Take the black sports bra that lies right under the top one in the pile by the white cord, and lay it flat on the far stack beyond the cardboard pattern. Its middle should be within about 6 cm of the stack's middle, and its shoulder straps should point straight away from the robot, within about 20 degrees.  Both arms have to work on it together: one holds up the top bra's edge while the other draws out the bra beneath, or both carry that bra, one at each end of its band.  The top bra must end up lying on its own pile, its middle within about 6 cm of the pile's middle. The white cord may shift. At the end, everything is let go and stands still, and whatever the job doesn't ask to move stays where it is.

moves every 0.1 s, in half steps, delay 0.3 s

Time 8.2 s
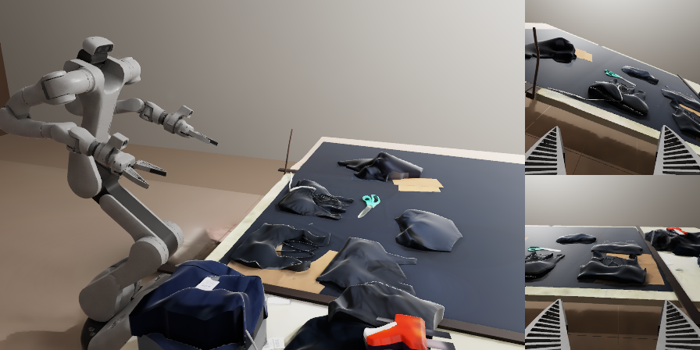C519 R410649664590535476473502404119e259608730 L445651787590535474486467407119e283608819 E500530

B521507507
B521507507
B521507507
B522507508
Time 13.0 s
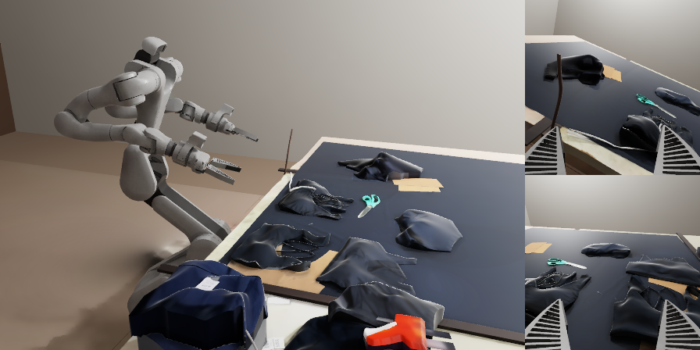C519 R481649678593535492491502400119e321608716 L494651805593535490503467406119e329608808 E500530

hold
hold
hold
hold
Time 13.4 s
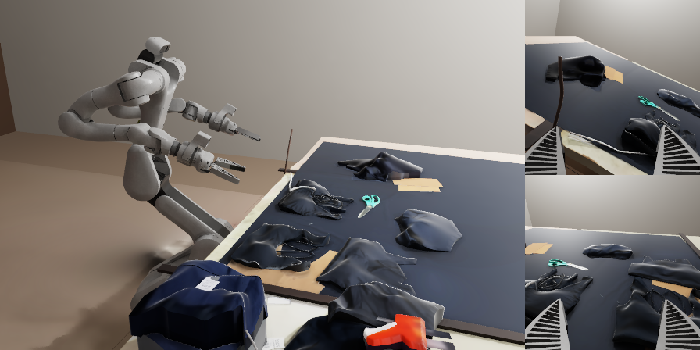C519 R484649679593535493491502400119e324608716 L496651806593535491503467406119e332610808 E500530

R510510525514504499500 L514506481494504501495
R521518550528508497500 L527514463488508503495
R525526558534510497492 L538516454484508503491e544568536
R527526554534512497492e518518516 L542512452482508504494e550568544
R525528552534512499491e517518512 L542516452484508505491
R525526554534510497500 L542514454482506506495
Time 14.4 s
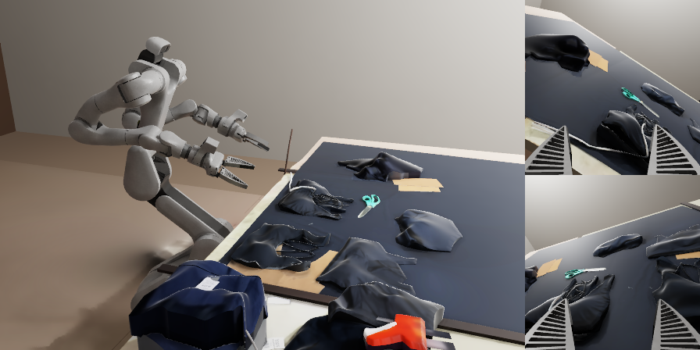C519 R492658698593535496481540410104e330612724 L508657791590538477500448414100e348629812 E500530

R524526544534510497492 L550512457479498508491e571546485
R524526540534512499495e519518506 L550514457477498510494e571540489
R516514523520508498493e507516491 L530508475489500507490e545524504
R507502505e501508492 L513498491496500502494e518508518
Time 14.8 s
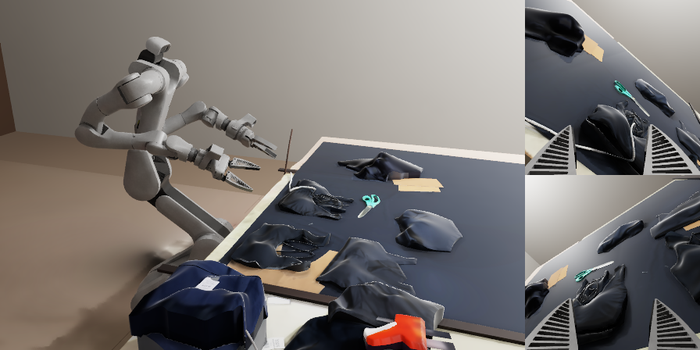C519 R496664707594535498476560424094e333615727 L517662782587540470503437423088e360639811 E500530

R510510517514504499500 L521506484490498505500
R510510517516504499500e506508501 L521508486490498505500e525512508
R514516523522506498500e510514497 L532508473487498507500
R517522531528508497495 L541514468483496510494
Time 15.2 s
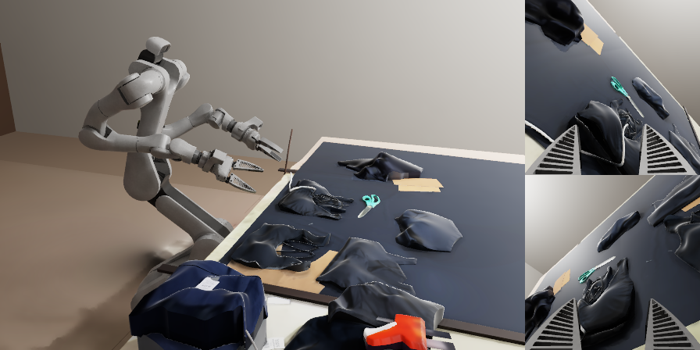C519 R498667711594535498473569433086e335617728 L521664778585542468507432427077e369643811 E500530

R512518523518506498495e510510503 L532506473486498505494e539514504
R507504505506504499500e504506498 L513498489494500503500e513504535
R509510513516506499500 L523508488491498507500
R507510515516504499495e508508501 L521508486490498505494e524508502
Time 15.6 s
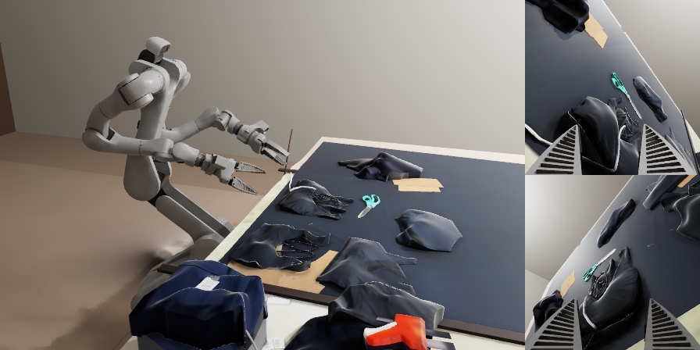C519 R501671716594535500471578445081e337619729 L527666772583543465511425435071e376646809 E500530

R505504506506502499495e498512482 L513498491496498500494e512504501
R502498498e493516469 Le500500504
R509512513514504499500 L519510486491496507500
R509512513514504499500e508510495 L519510490491496507500e525506492
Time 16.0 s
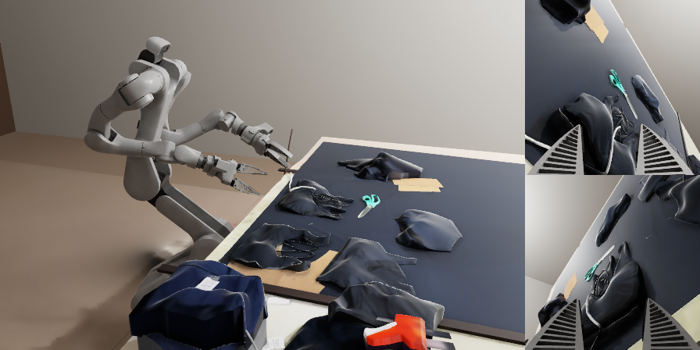C519 R502673718594535500470582451076e339620728 L530667771582544464514423438065e380648811 E500530

R505504506506502499500e501512484 L513498493494498503500e514504501
Re495514468 L504498500e503500506
R507512513514504501500 L523506484491496507500
R507512513514504499495e508508499 L521506484491496507493e524506494
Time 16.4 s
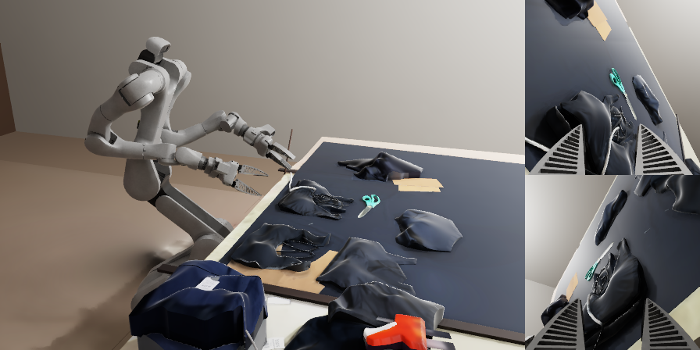C519 R503675719594534501469585456076e339622726 L532668769581545464517421441065e383648810 E500530

R505504506506502499495e503510488 L513496491494498501493e512502501
R502496500e497512472 Le501500506
R509512511514504499500 L523508486489496507500
R509512509514506499500e509514487 L521512488489494509500e525504490
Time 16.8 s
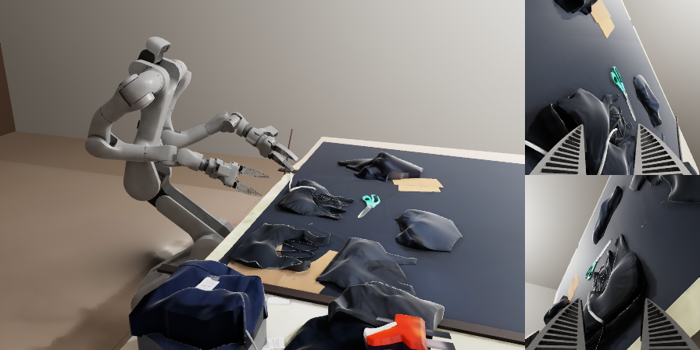C519 R503677721594534501469587462071e339624723 L535669767581546463520419445058e386649809 E500530

R506506503506504499500e504514478 L513498493494496503500e514502499
R511514509514504499500 L525506486489494507500
R509514511514504499494e509512491 L523510486489496507493e525504492
R511520511518506500494 L532506479485494509493e536504495
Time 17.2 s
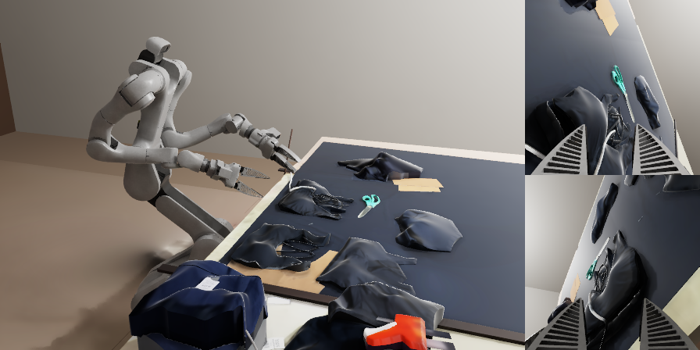C519 R504678723594534501468589468071e340627720 L538670765580547462524417449058e390650808 E500530

R509512505512504499500e509512491 L521504488491494507500e524502500
R509516505514504499500 L527504485489494509500
R506508503510504499500e507510487 L515504491493496507500e518502496
R509512505510504501500 L521502488490494505500e520502504
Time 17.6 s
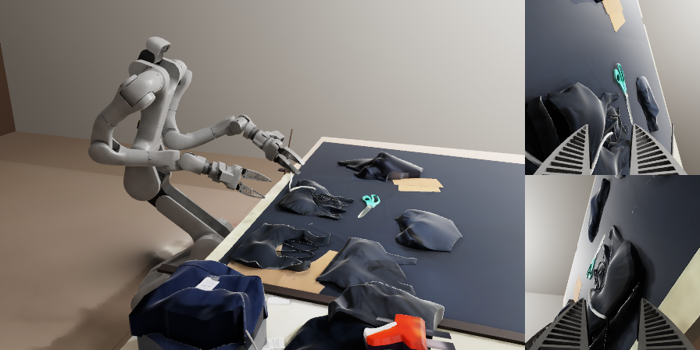C519 R506682725594534503467592479065e342629718 L543672762579548462531415457051e394650807 E500530

R506508503508502499500 L513504493492496505500
R506510503508502499495 L518508494493494507494
R506512503510504501495 L519506490491494507494e522502518
R506508497508504501500e506506497 L513502493492496505500e516502523
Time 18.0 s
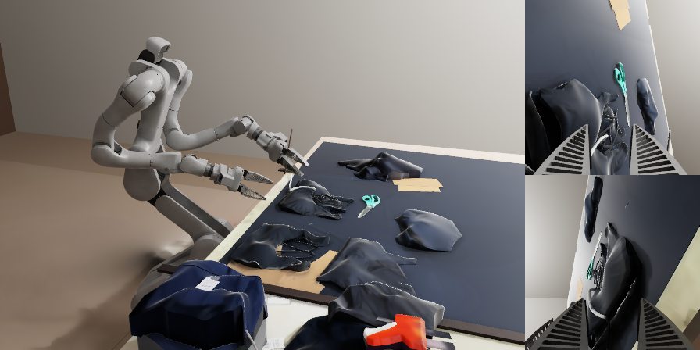C519 R507684727594533504467594486065e344631717 L546673759577550461536414463051e398651807 E500530

R506506495506504499500 L512506503496496504500
R504508498506502499500 L512506497494496505500
R502508504506502499500 L513504493494496505500e516500521
R504506504506502499500 L511502493494496505500e517500531
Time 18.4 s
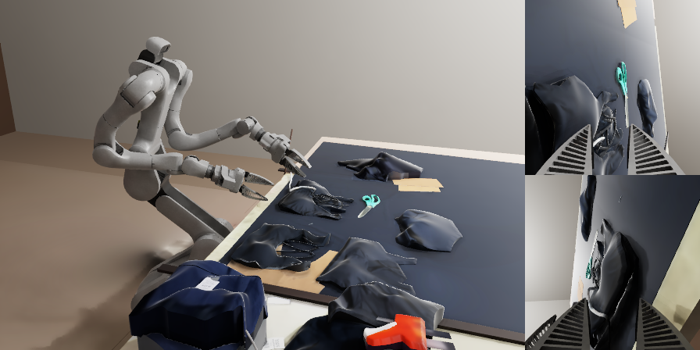C519 R508686727594533504467594492060e345632718 L549675758577551461540414468045e401651809 E500530

R504508502506502499500 L510506501496496504500
R504504498e503506492 L506504503e507500509
R502504496504502500500 L506502497496498502500
R502506498504502500500 L508504495
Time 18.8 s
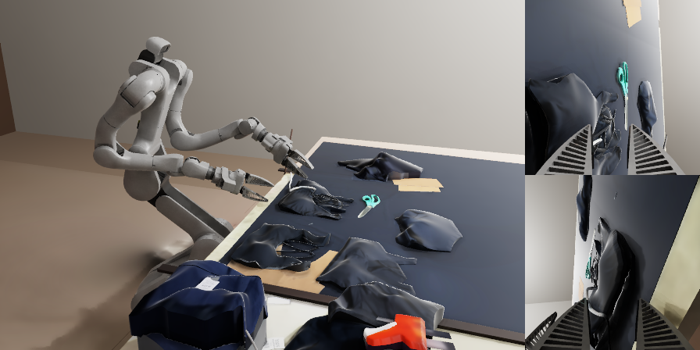C519 R509687729594533505467594496060e346632717 L551675757576551461543414472045e404651811 E500530

R502506502 L506502495496498502500
L504498496e507500515
L500498498e506500518
L500502504
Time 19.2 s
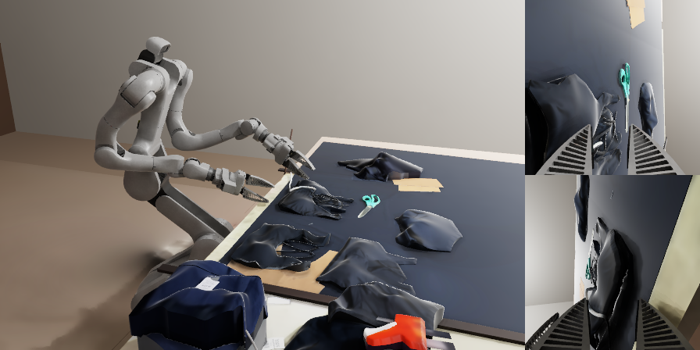C519 R509688729594533505467594498060e346633717 L552676756576552461545414474045e405651812 E500530

hold
hold
hold
hold
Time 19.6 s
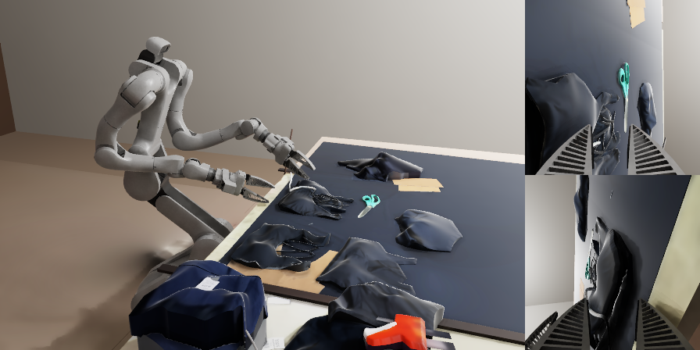C519 R509688729594533505467594498060e346633717 L552676756576552461545414474045e407651813 E500530

L527504489503500506500
L554508477505500510500
L562498472505498508500
L562500474505498506500
L564506474505498506500e580482499
L562510476e571482508
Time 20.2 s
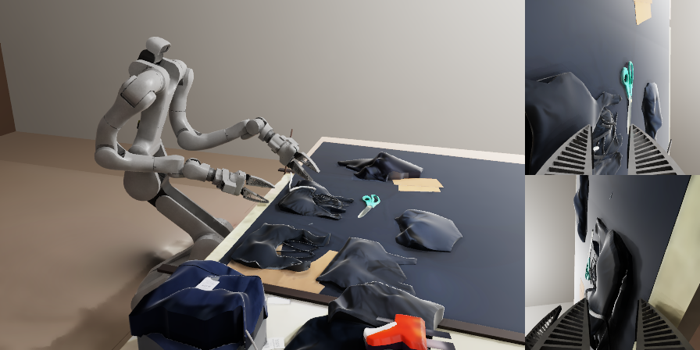C519 R510688729594533505467594499060e346633717 L559678752573557462550418473045e416650811 E500530

L557512485
L543514488
L533516489
L512522499
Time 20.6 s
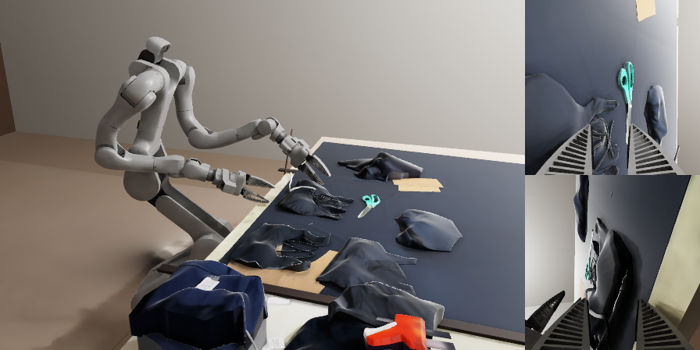C519 R510688729594533505467594499060e346633717 L570681747572560464553420472045e428647810 E500530

L494524505
L483518512
L477510512e480506518
L475504512e476508520
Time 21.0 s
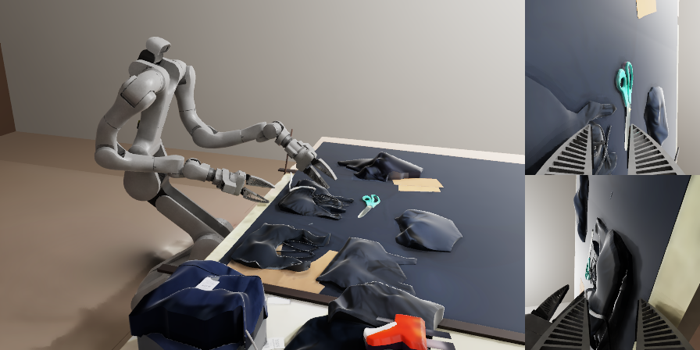C519 R510688729594533505467594499060e346633717 L573684746572559463552419472045e431646811 E500530

L471506515
L465504515
L461502516
L455502518
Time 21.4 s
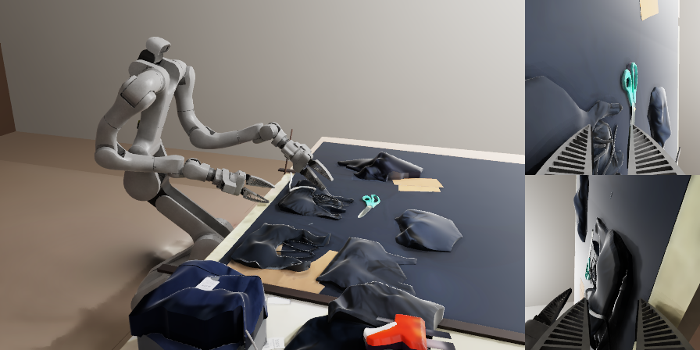C519 R510688729594533505467594499060e346633717 L569685748572559464552419472045e427647813 E500530

L449502519
L448502519
L448502521
L450500521
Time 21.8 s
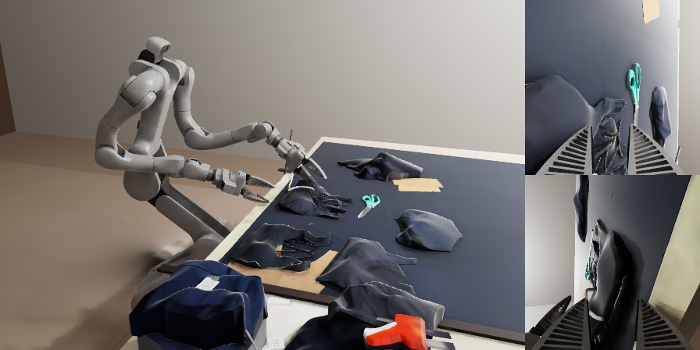C519 R510688729594533505467594499060e346633717 L561684752573559464552419472045e420649815 E500530

L451498519
L457482518500502496500
L463466517497502492500
L460476522495502490500
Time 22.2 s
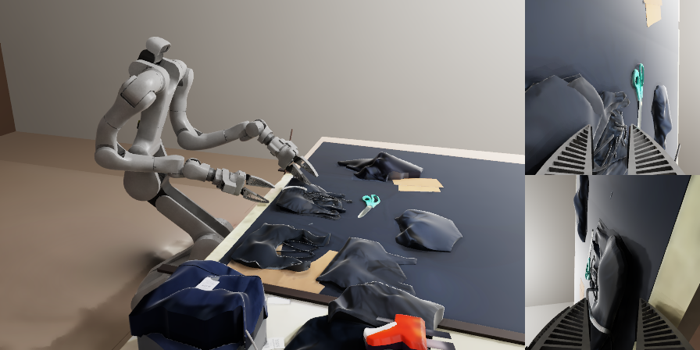C519 R510688729594533505467594499060e346633717 L553682756573559464552419472045e410650817 E500530

L454492524495502488500
L441506532495500488500
L433508534493500489500
L427510535493502489500
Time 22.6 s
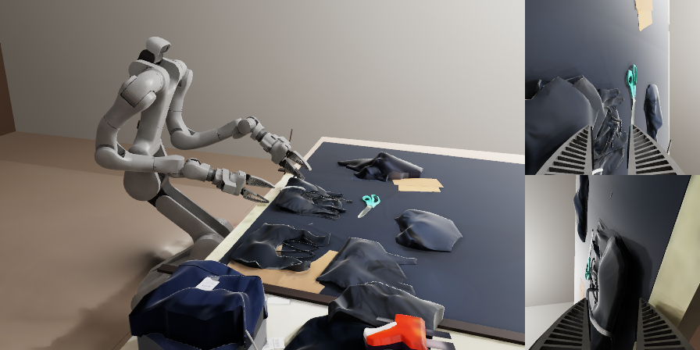C519 R510688729594533505467594499060e346633717 L546677760576552462546415475045e399649821 E500530

L425510533495502488500
L448510519497502494500
L453522512497502494500
L457520514495502490500
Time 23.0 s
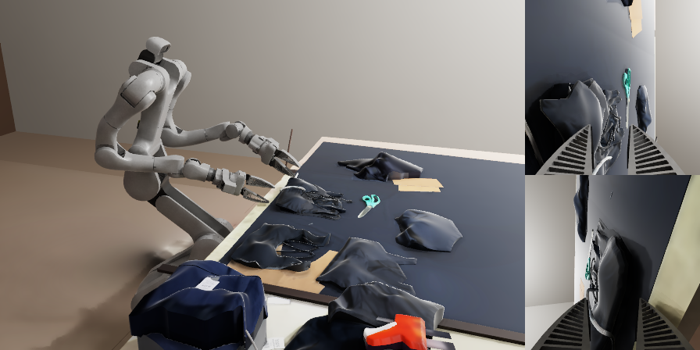C519 R510688729594533505467594499060e346633717 L534677768581543460538410479045e383646827 E500530

L451534517497502494500
L459530514498500496500
L472520507
L484522501500502498500
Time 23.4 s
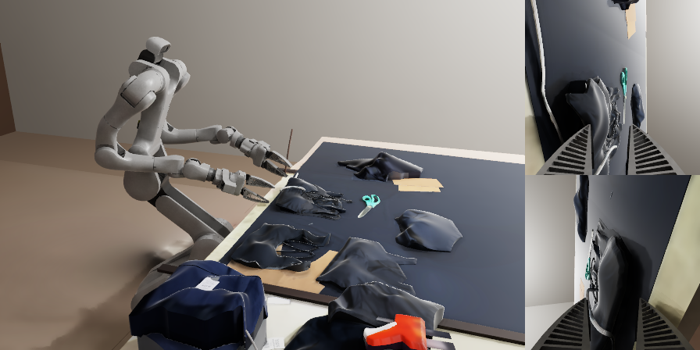C519 R510688729594533505467594499060e346633717 L526679771583537458533407482045e373642830 E500530

L494522501
L496524500500500496500
L498518500
L496516498
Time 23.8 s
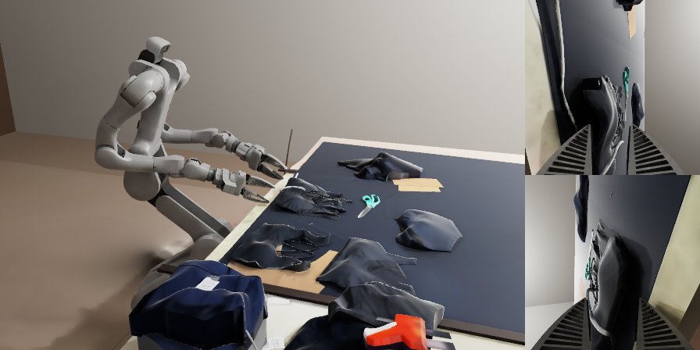C519 R510688729594533505467594499060e346633717 L523683772583535457531406484045e369640831 E500530

L498514498
L498514498
L500514500500502498500
L500510500
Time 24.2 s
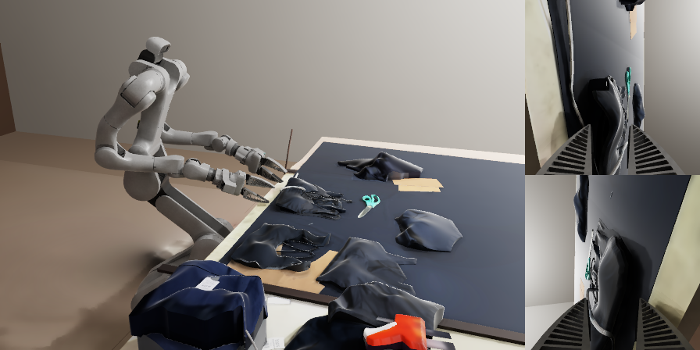C519 R510688729594533505467594499060e346633717 L523686772584534457530406484045e369640831 E500530

L500504498
hold
hold
hold
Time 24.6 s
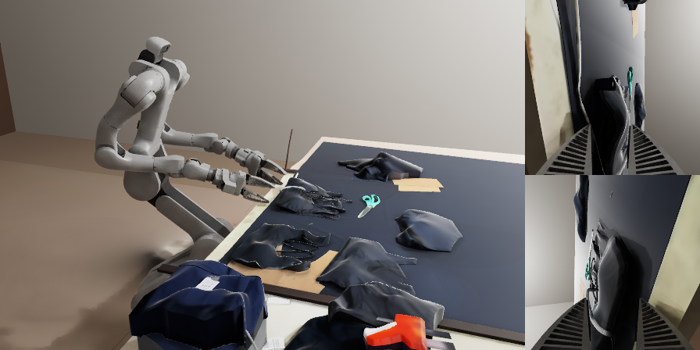C519 R510688729594533505467594499060e346633717 L523688772584533457529406485045e370641831 E500530

L523500488
L540502480
L544500478
L539502484
L533502489
L527504491
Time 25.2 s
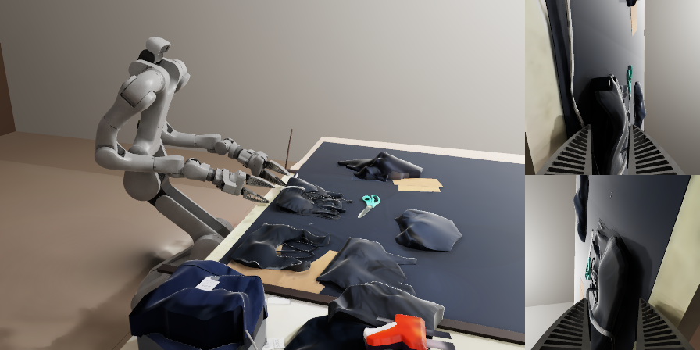C519 R510688729594533505467594499060e346633717 L529688769584533456529406484045e375643830 E500530

L516502497
L514504497
L514504497
L512504497
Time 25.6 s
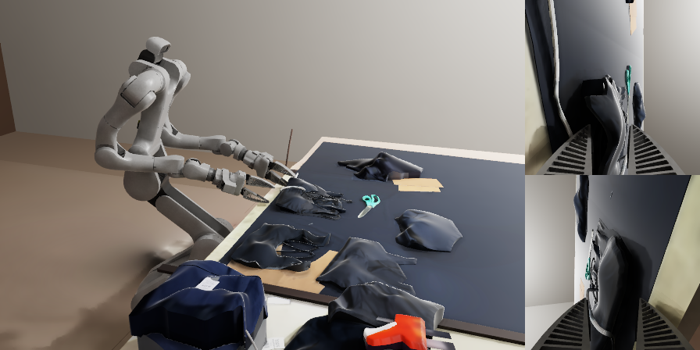C519 R510688729594533505467594499060e346633717 L534688767584532456528405484045e380645829 E500530

L506502499502498500460
L502502500502498500460
L502502500500500500471
L500502500500500500474
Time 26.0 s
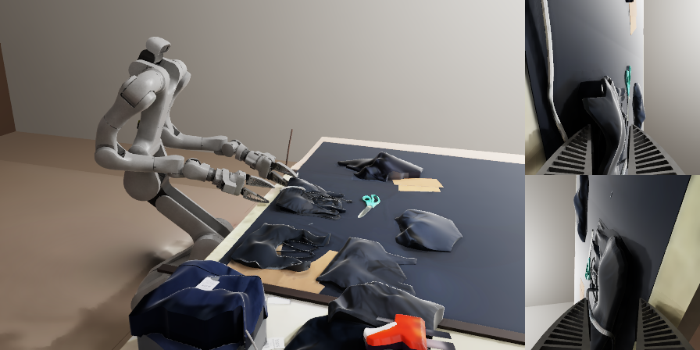C519 R510688729594533505467594499060e346633717 L535689766584533457528405484030e382646828 E500530

L500502500500500500474
L498502500500500500474
L498500500
hold
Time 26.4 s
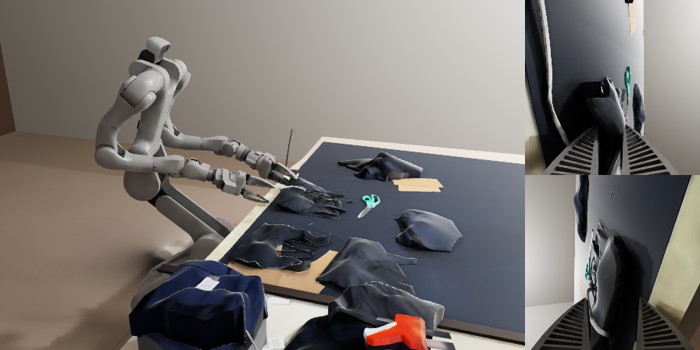C519 R510688729594533505467594499060e346633717 L536689766584532457528405484027e382646828 E500530

L500492500
L500484500
L500488500
L498494500
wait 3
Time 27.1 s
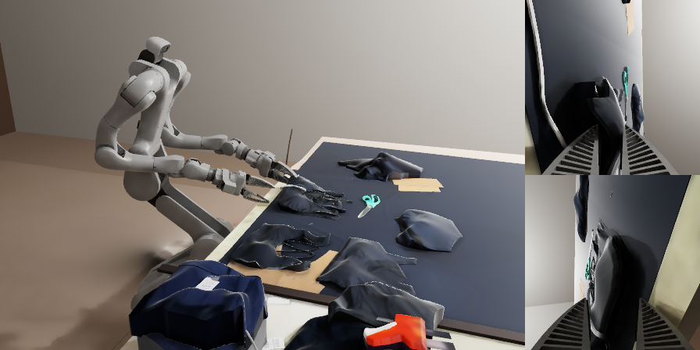C519 R510688729594533505467594499060e346633717 L536687766584532457528405483026e381646828 E500530

hold
Re499504490 Le500500498
Re500508478 Le500500498
Re501510470 Le500500500
R513504511500504498500 L516498495498504498490
